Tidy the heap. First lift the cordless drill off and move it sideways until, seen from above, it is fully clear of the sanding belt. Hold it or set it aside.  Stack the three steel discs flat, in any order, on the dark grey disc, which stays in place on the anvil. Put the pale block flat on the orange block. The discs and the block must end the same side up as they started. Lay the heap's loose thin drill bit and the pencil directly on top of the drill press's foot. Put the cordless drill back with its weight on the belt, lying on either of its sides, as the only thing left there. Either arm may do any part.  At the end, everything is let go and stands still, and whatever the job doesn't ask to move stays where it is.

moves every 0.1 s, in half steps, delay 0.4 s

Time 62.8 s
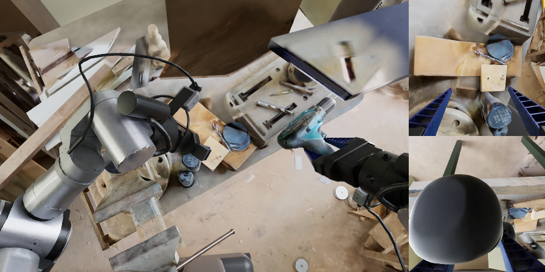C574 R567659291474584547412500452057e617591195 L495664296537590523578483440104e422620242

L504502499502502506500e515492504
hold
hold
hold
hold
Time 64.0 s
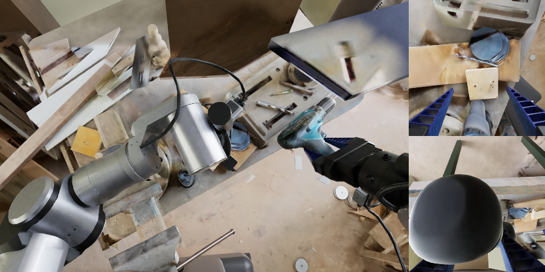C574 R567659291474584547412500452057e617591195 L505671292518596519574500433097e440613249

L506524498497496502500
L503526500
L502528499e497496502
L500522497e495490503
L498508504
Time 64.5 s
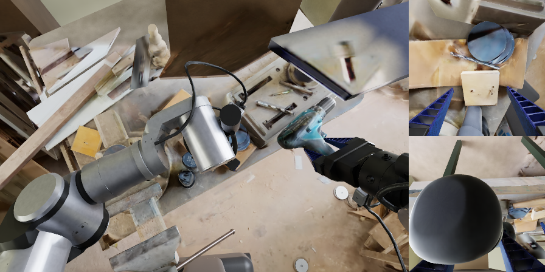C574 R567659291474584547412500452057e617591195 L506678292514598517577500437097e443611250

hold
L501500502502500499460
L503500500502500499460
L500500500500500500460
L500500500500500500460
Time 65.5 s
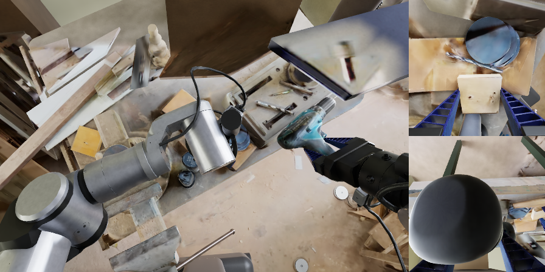C574 R567659291474584547412500452057e617591195 L506682292513598517578500437070e443610250

L502480503
L505480507
L507476510502498499490e500474510
L511470512e501470512
L503480510
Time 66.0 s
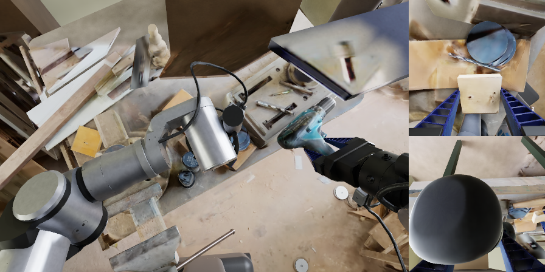C574 R567659291474584547412500452057e617591195 L507679292513598517578500437070e444608251

L504480509502498499490
L507476510
L509472513503498498490
L509480506
L509480506e502476506
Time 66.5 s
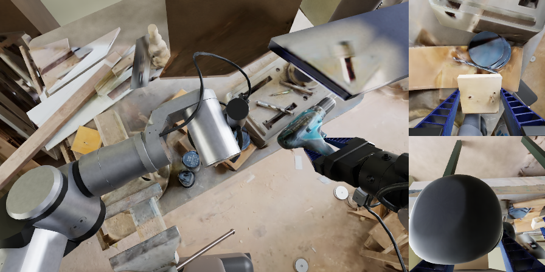C574 R567659291474584547412500452057e617591195 L508673294514597518578500438070e444604253

L510474510502498499490e505470507
L504474517
L503486508
L501494502
hold
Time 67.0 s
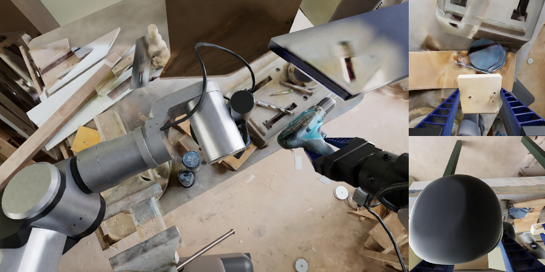C574 R567659291474584547412500452057e617591195 L510668296515597519579500439070e446600254

hold
L483478510e485492503
L433424533498498501490e453468509
L375362555e418440512
L352324551503498498490e400426505
L364332531504500495490e408432495
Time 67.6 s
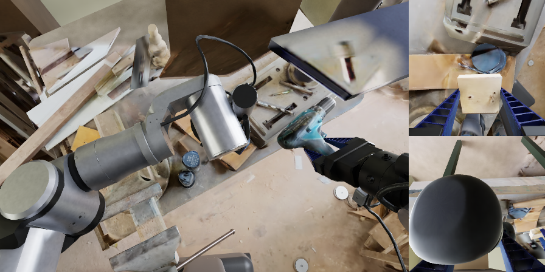C574 R567659291474584547412500452057e617591195 L510665298515597520580500439070e444596254

L412384511505502497490e440454491
L465450503e475480496
L497488500
L500498500
hold
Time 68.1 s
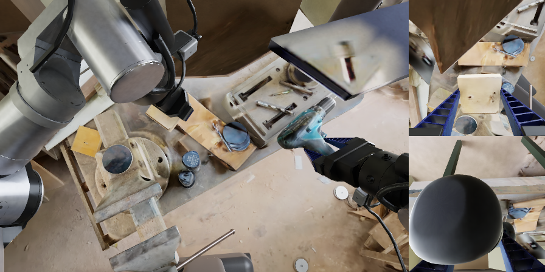C574 R567659291474584547412500452057e617591195 L479631307515597520580500440070e427584255

hold
L473514507499498498490e482508496
L400552522495494496490e436528482
L309596526490490497490e387548458
L244626506490484503490e360552431
L226628475490484507490e364542413
L259604451491488511490e391526413
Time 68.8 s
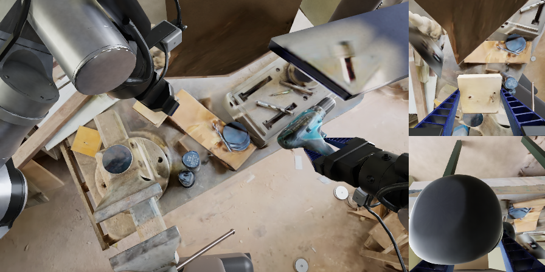C574 R567659291474584547412500452057e617591195 L472630308516597520580499440070e420583253

L343562455494492509490e435512441
L439524480e474504474
L490504497
hold
hold
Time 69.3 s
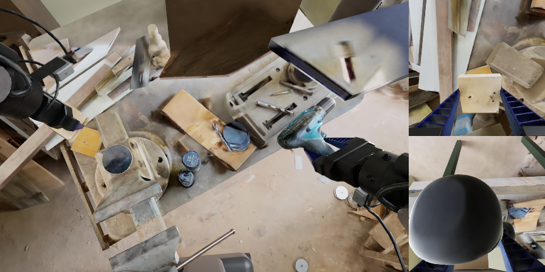C574 R567659291474584547412500452057e617591195 L413656305509599514585499448070e392592237

hold
L504512499
L508522497502504499490
L511530495502506499490
L509524496
L509524496500504500490
L511526495502506499490
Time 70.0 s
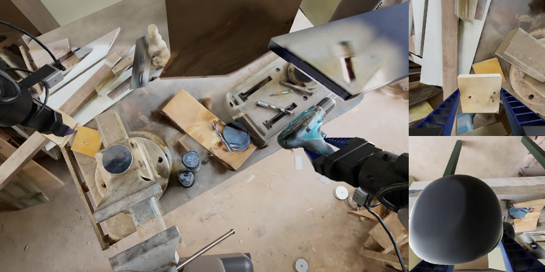C574 R567659291474584547412500452057e617591195 L409659303509599515585500448070e389593234

L513530493502506499490
L509526496
L511526495502504499490
L511528495502506499490
L510530493500506500490
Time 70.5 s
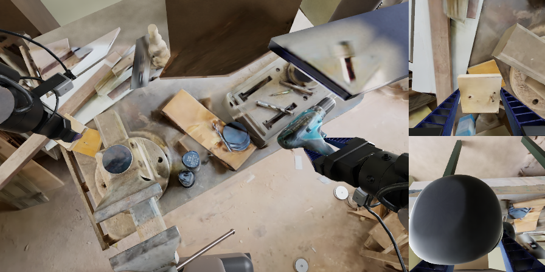C574 R567659291474584547412500452057e617591195 L411665302511598516583500444070e388596232

L511526495502504499490
L509526496
L506528498500504500490
L508530497
L505520497
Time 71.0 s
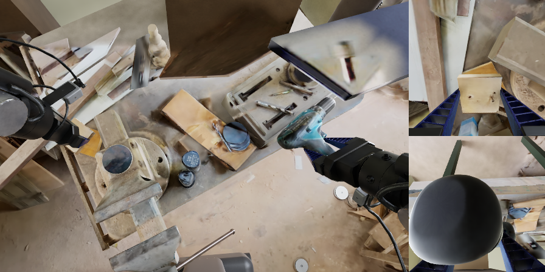C574 R567659291474584547412500452057e617591195 L413672302512598517581500441070e388599231

L502516496
L500516500
L499512498
L502506499
L502506499500500500514
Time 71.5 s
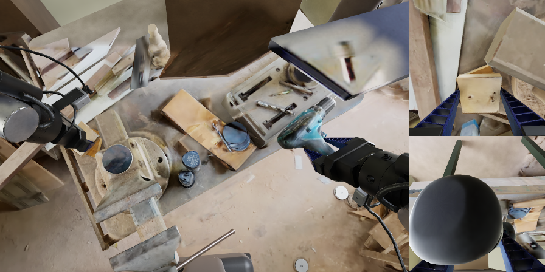C574 R567659291474584547412500452057e617591195 L415677301512598517579500439070e388602231

L502504499500500500513
L500504497499500498511
hold
hold
hold
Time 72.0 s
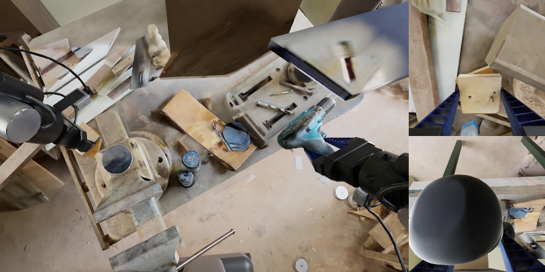C574 R567659291474584547412500452057e617591195 L415679301513598517579500439076e388602230

hold
L500488500
L500476500
L497468502
L498476504
L498476504501496502522
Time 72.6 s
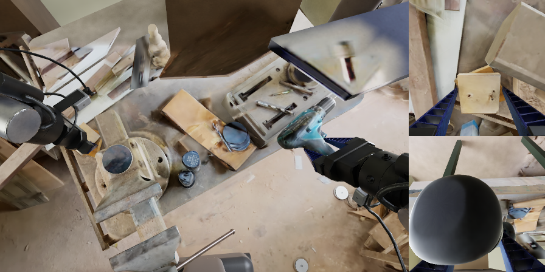C574 R567659291474584547412500452057e617591195 L415679301513598516579500439082e388602230

L495472503501494502522
L493468505500496500512
L495474503
L493474505501494502500
L491472504501492502500
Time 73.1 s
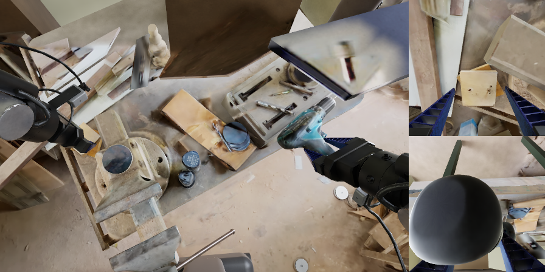C574 R567659291474584547412500452057e617591195 L415673301513598517581500441097e388600231

L492468506500494500500
L495474503
L493474505501494502500
L493472505501492502500
L495468506500494500500
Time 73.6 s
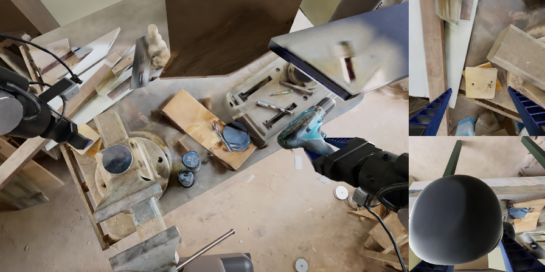C574 R567659291474584547412500452057e617591195 L414667302512598517583500445103e387597231

L495480503
L494492502
L497498500
hold
hold
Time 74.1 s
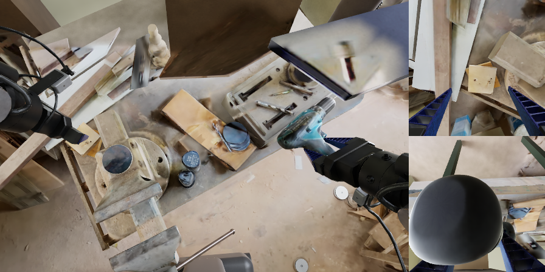C574 R567659291474584547412500452057e617591195 L413661303511598518586499449103e388594233

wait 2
L592452515509522491500e518494522
L760362516523568474500e559484561
L713386510519556479500e550488550
L649408489518542487500e540486535
L577454487508524494500e523492518
L541474495505512497500
hold
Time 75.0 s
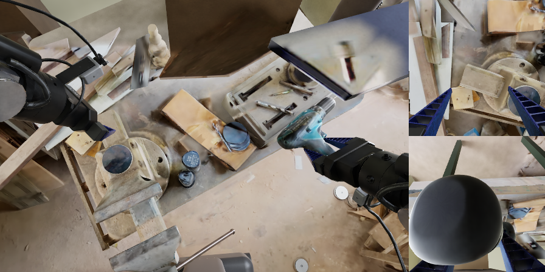C574 R567659291474584547412500452057e617591195 L441645305526594521570496429103e393593238

hold
hold
L515514504e508506504
L555546515500500497500e529522516
L610586522503502493500e556542526
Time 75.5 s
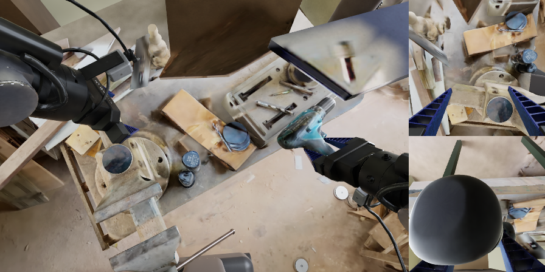C574 R567659291474584547412500452057e617591195 L455636303533592522559498419103e398592243

L652614517506504491500e578556530
L680626497507508490500e593562527
L688622474507514490500e600560519
L679604458507516490500e596552510
L644576454507514490500e577540501
L589546463505510494500e546524499
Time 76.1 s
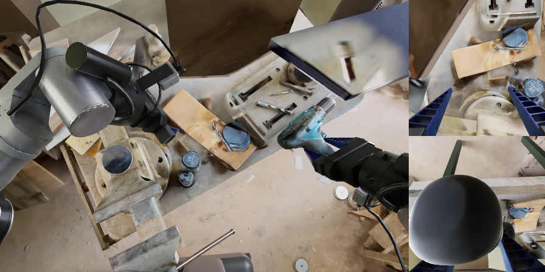C574 R567659291474584547412500452057e617591195 L481655308537589525558499419103e410600247

L533520484e519510499
L506504498
hold
hold
hold
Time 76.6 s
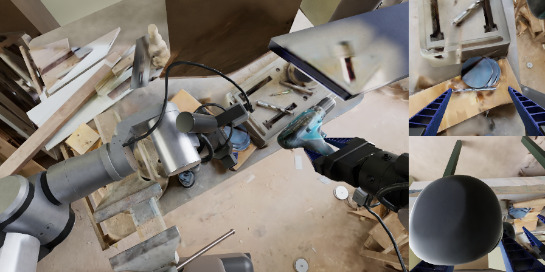C574 R567659291474584547412500452057e617591195 L516674299547584526549500413103e429610249

L510508503500498500500
L517518507500496500500
L519522509500494500500
L513518508498494501500
L509520506
L509524506500496500500
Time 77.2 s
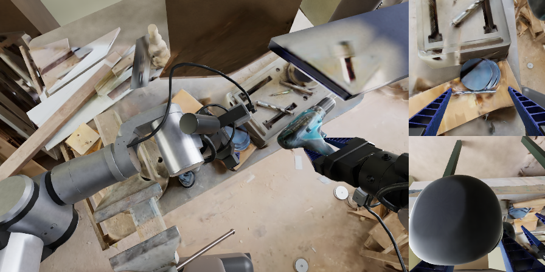C574 R567659291474584547412500452057e617591195 L517676300547584527550500413103e430611249

L508522504
L504520499
L500516500
L499512498500500500495
L499510496498500501495
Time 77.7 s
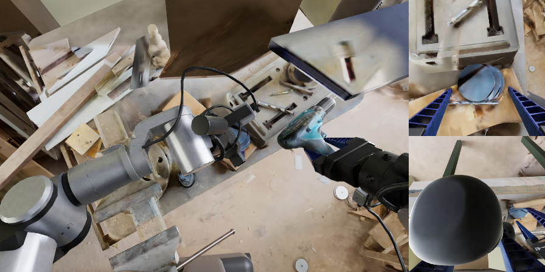C574 R567659291474584547412500452057e617591195 L521681302545584529553500415103e435613249

L498510497498500501490e501492504
L496508498500500503493e498492504
L496506498
L496506498
L496504498
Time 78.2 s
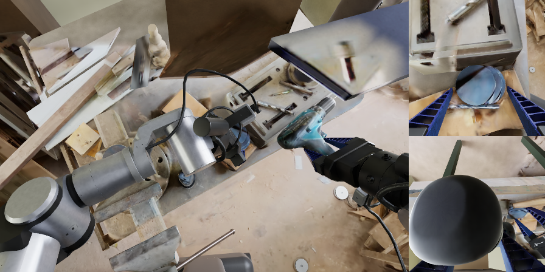C574 R567659291474584547412500452057e617591195 L521683302546584529554500416097e437614249

L496504498
L496504498500500500460
L496504498500500500460
L494504502500500500460
L494504502498498501460
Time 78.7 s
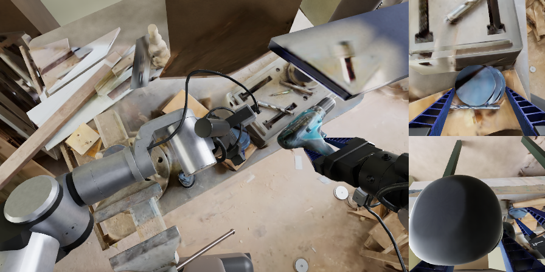C574 R567659291474584547412500452057e617591195 L521684302545584529554500416093e437613249

L494504502498498501460
L494504502500498503460
L492492503
L492480503500500500490
L495476503
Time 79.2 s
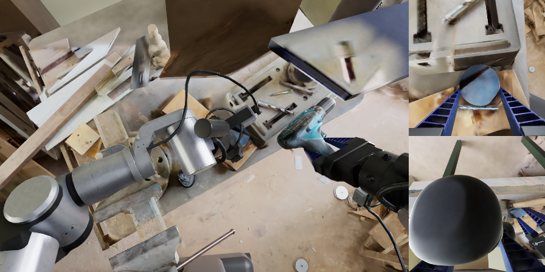C574 R567659291474584547412500452057e617591195 L522683302546584529553500415069e436613249

L501468504502506496490
L499462506504508495490
L494464509504506495490
L496464505504508495490
L496462505504510495490
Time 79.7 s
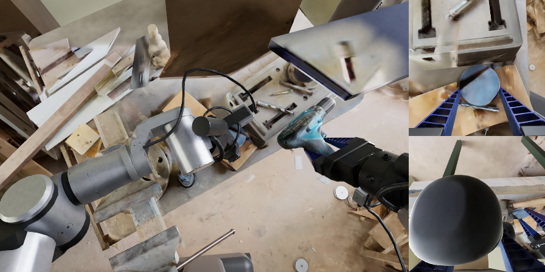C574 R567659291474584547412500452057e617591195 L519682301544585527553500415069e435612249

L499470506502506496490
L503482508
L506486505
L507486507
L507488507
